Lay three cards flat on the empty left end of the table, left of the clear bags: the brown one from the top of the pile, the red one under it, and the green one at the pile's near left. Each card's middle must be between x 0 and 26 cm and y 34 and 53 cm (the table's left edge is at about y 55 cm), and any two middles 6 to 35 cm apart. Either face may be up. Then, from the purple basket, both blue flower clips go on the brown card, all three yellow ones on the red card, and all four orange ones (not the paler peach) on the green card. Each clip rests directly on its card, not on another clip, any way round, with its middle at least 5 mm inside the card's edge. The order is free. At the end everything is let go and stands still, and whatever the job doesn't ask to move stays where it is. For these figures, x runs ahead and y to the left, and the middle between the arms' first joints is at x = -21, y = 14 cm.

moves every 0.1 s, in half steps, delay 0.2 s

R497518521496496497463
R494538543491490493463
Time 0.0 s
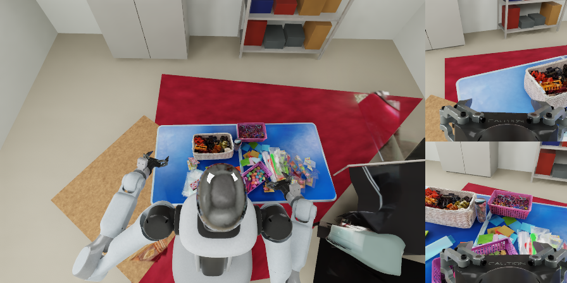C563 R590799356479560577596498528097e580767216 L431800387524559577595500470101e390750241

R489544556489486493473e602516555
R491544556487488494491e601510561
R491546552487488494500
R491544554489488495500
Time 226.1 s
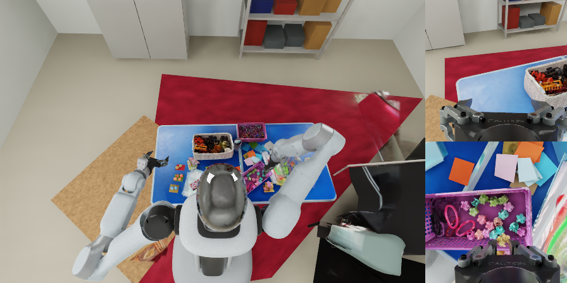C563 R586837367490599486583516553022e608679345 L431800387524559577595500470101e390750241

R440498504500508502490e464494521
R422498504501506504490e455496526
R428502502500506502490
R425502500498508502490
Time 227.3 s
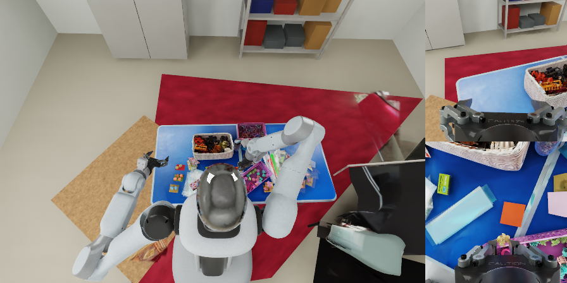C563 R545837371483598490591519538022e591681355 L431800387524559577595500470101e390750241

R428504506500508502490
R426506506500506502490e502538512
R426508506503506504490e515548510
R424506504501510506490
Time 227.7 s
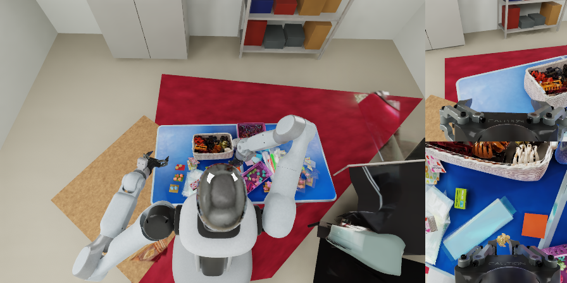C563 R529838373481598493593520532022e586685359 L431800387524559577595500470101e390750241

R424506504499510504490
R424508508500508502490e504556512
R426510508500508502490e517570508
R424508502499510506490
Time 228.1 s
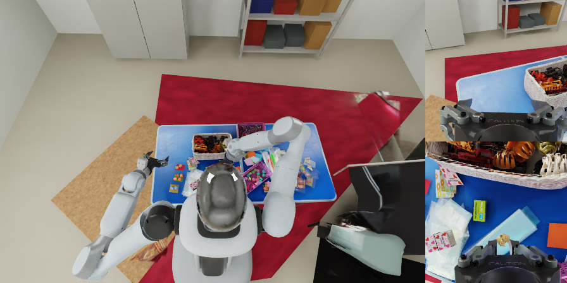C563 R517839375480598495594521527022e585693361 L431800387524559577595500470101e390750241

R424508506501508504490
R426508506500508502490e491564507
R426508506500508502490e503580504
R424510504499508506490
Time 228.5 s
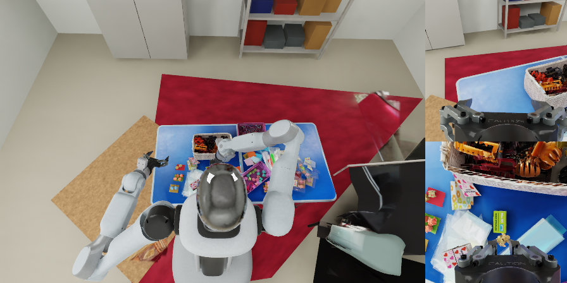C563 R500841377477597497595523520022e583705363 L431800387524559577595500470101e390750241

R422508506501506504490
R426508506500506502490e476568501
R426510506500506502490e483584496
R426512502499510504490
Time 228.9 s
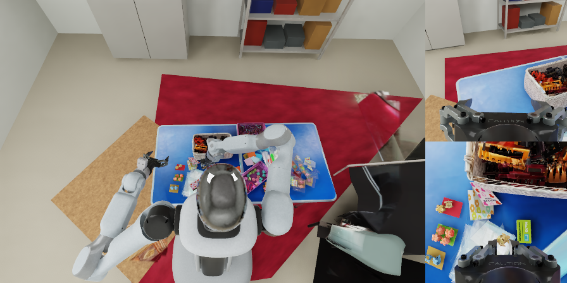C563 R486842378476597499596524516022e578717364 L431800387524559577595500470101e390750241

R422510504501510504490
R424508506501510504490e466570490
R428512506501510504490e474586483
R455508498497508504490
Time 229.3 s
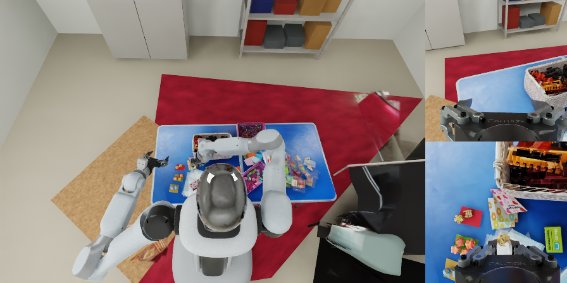C563 R471845380474597501596526509022e572729363 L431800387524559577595500470101e390750241

R459506497499506504490
R458508506500508502490e478554483
R451510498500508502490e477568477
R467506494497506504490
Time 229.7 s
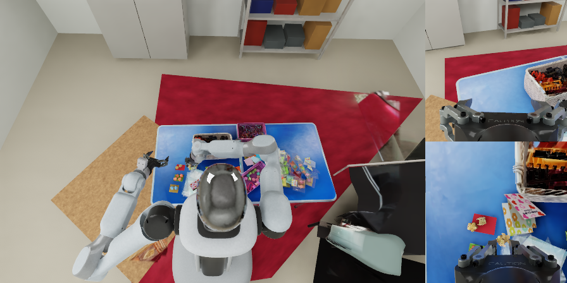C563 R464846382473596503596527505022e569738361 L431800387524559577595500470101e390750241

R479510497
R484514502e489544481
R481516496e489552475
R481514490498504502490
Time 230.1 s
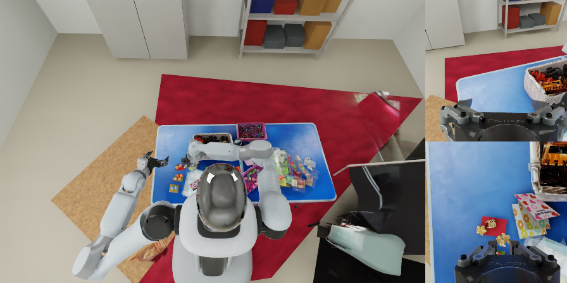C563 R460848382472596504596528503022e566747358 L431800387524559577595500470101e390750241

R485510496
R488508498
R490508499e490524487
R490508497e490528485
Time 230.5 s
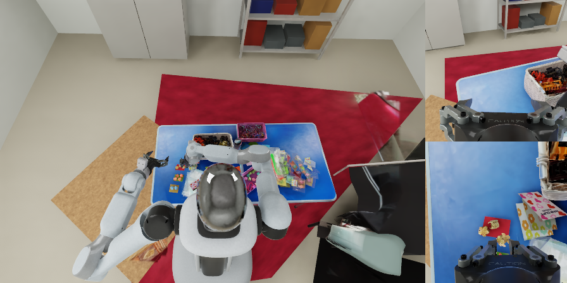C563 R457851382471596504596529501022e564753355 L431800387524559577595500470101e390750241

R487508494
R489504495
R494502497
R496500497
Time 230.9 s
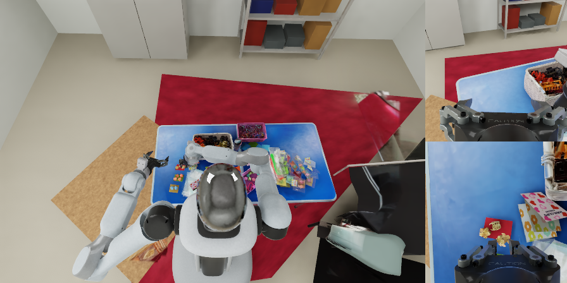C563 R456852382471596504596529501022e563755354 L431800387524559577595500470101e390750241

R496498497
R496498497
R496498497
R496498497
R496500499
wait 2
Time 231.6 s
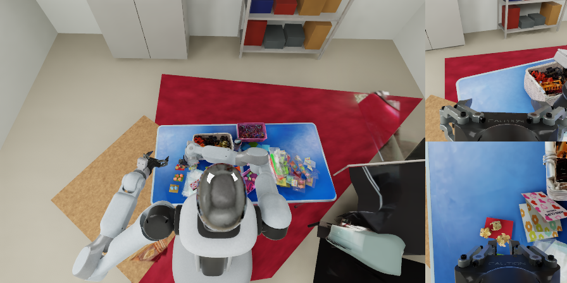C563 R456852381471596503596529501022e563756354 L431800387524559577595500470101e390750241

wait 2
R500504500
R500508500
R500512500
R502510502
R502510500
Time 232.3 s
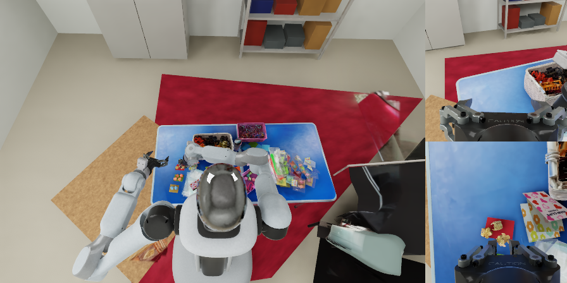C563 R455853382471596503596529501022e562756353 L431800387524559577595500470101e390750241

R502512500e497514490
R502514500e496516488
R500510498
R500508500
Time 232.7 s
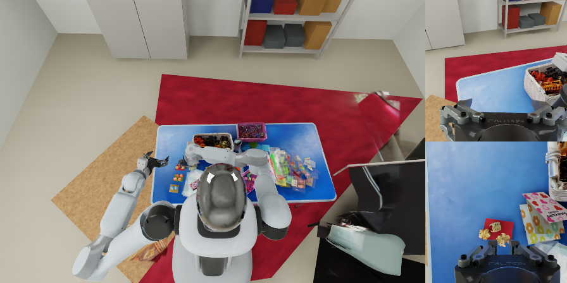C563 R456855382471596503596529501022e562758352 L431800387524559577595500470101e390750241

R500510500
R500510500
R500510500
R502510500
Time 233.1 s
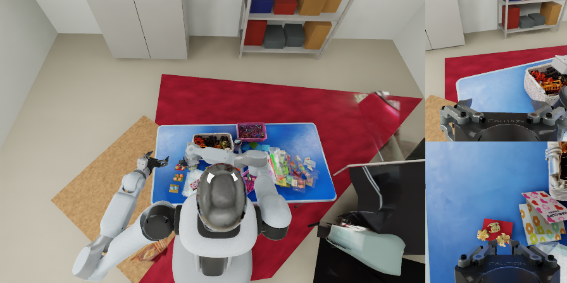C563 R455857382471596503596529501022e561759351 L431800387524559577595500470101e390750241

R502512500
R502512498
R502510498
R502510498e497514490
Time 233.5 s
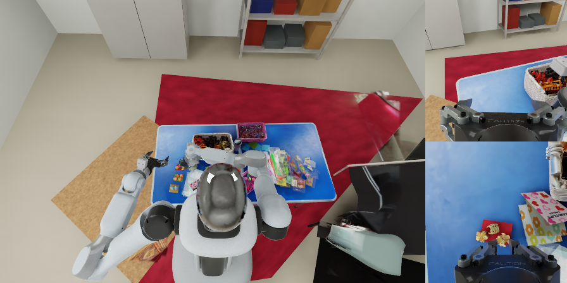C563 R455858382471596503596529501022e561760351 L431800387524559577595500470101e390750241

R500500500
R500500500
hold
hold
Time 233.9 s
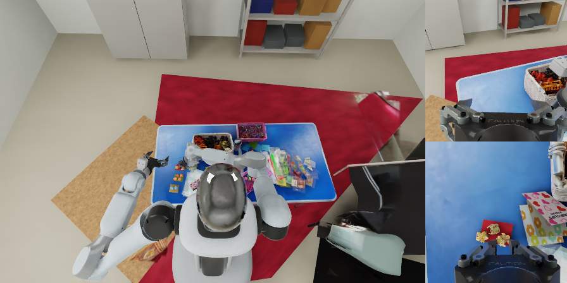C563 R455858382471596504596529501022e560761350 L431800387524559577595500470101e390750241

hold
hold
R502502500500500500514
R500500500500500500506
hold
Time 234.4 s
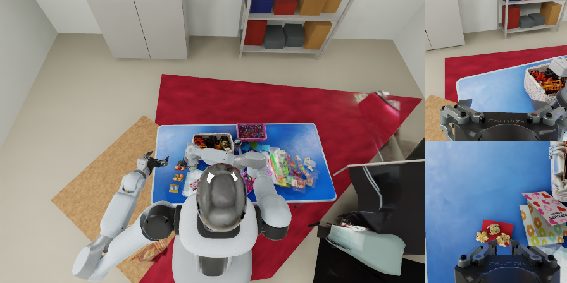C563 R455858382471596504596529501023e560761350 L431800387524559577595500470101e390750241

hold
hold
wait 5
R514464498
R526430497
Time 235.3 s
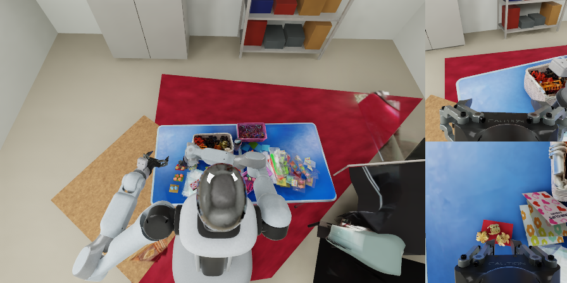C563 R456858382471596503596529501028e563759351 L431800387524559577595500470101e390750241

R531416506506488503500
R533424504510474503500
R545432502512470500500e556470511
R547434502512470498500e556466509
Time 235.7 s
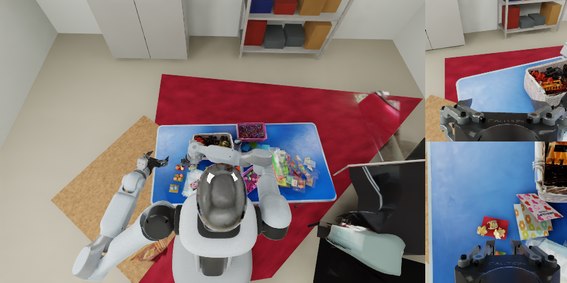C563 R463844381471596503595529513028e572754353 L431800387524559577595500470101e390750241

R546436500510470499500
R545434504512468500500
R527460503508482501500
R506486501e509480507
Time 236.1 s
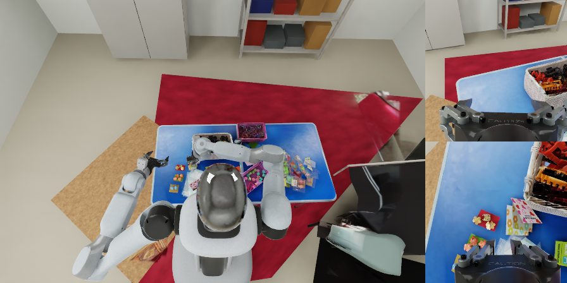C563 R473832382471596504590526534028e580748355 L431800387524559577595500470101e390750241

R497498496e499488506
hold
R498496500
R498496500
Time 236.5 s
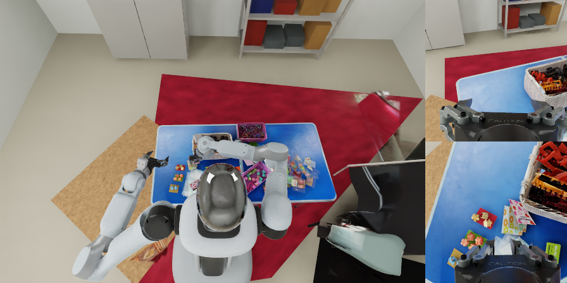C563 R473832382471596505590526535028e583745356 L431800387524559577595500470101e390750241

hold
hold
hold
hold
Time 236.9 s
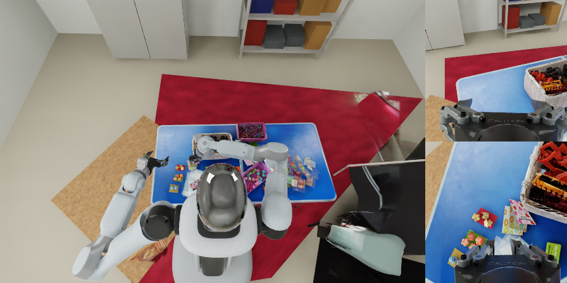C563 R473831382471595505590526536028e583745356 L431800387524559577595500470101e390750241

hold
hold
hold
hold
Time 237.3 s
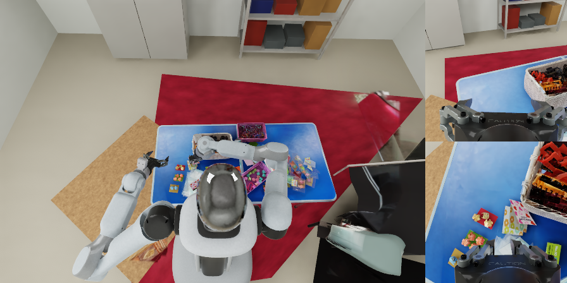C563 R473831382471595505590526536028e583745356 L431800387524559577595500470101e390750241

hold
hold
hold
hold
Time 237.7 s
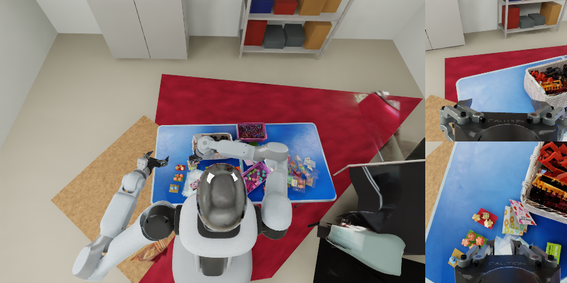C563 R473831382471595505590526536028e583745356 L431800387524559577595500470101e390750241

done
